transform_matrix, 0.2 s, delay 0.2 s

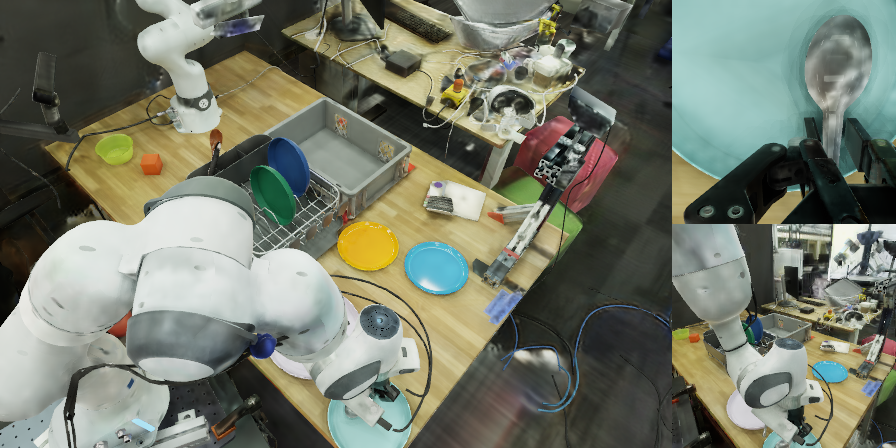R 429 -237 18, 0 0 -100, -21 98 0, 26. Camera 156 -480 1048, 38 51 -77, 81 -59 0
matrix: -0.977 -0.213 -0.001 0.429 -0.213 0.977 -0.001 -0.237 0.001 0.000 -1.000 0.018; gripper: 0.026

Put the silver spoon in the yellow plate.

matrix: -0.976 -0.218 0.000 0.430 -0.218 0.976 -0.002 -0.238 0.000 -0.002 -1.000 0.020; gripper: 0.000
